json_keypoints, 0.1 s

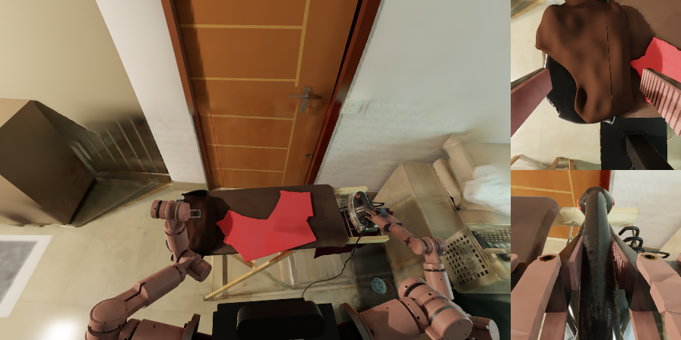R 498 -559 72, 82 6 -57, 6 -100 -1, 24. L 452 317 203, 42 -1 -91, -2 -100 1, 81. Camera -58 46 1129, 62 -4 -78, -7 -100 -1
{"right": {"points": [399.8, -565.6, 140.2, 497.0, -536.7, 72.5, 499.7, -581.1, 71.9]}, "left": {"points": [401.7, 319.0, 312.0, 450.5, 266.7, 203.2, 452.8, 367.9, 202.7]}}

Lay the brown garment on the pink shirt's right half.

{"right": {"points": [399.7, -565.5, 116.9, 497.7, -548.7, 49.1, 498.9, -568.7, 48.8]}, "left": {"points": [403.1, 323.4, 313.2, 452.4, 271.5, 204.4, 453.1, 372.9, 203.5]}}
